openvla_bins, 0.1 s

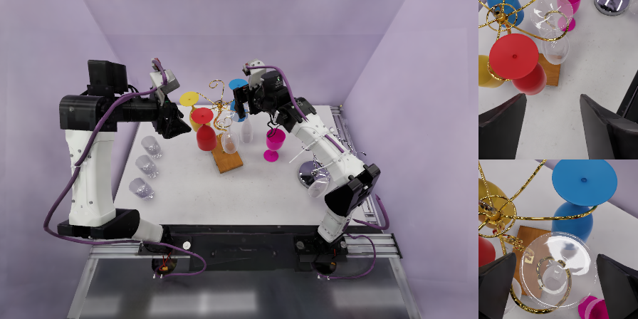R 25 -209 721, -51 -46 73, 83 -48 28, 85. L -161 -113 575, 76 -14 63, 51 74 -45, 57. Camera 858, 0 -51 -86

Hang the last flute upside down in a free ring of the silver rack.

128 128 128 128 128 128 239 128 128 128 128 128 128 161
